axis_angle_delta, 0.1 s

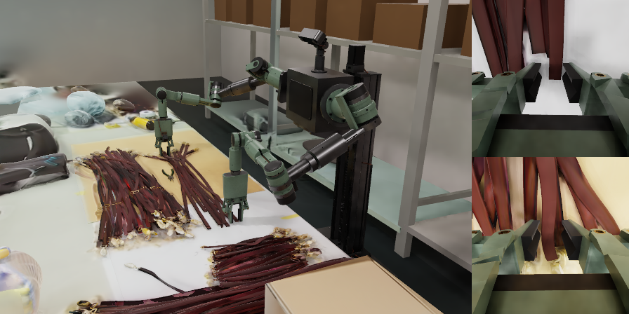R 499 -692 18, 1 2 -100, 100 -3 1, 27. L 387 165 14, 0 0 -100, -100 -3 0, 27. Camera 931 1680 864, -32 -88 -34, -94 34 0

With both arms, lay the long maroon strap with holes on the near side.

right position: 0.1 -0.1 0.0; rotation: -0.22 -0.21 -0.95 0.4; gripper: 0.0
left position: 0.1 -0.1 0.0; rotation: -0.02 -0.06 -1.00 0.4; gripper: 0.0
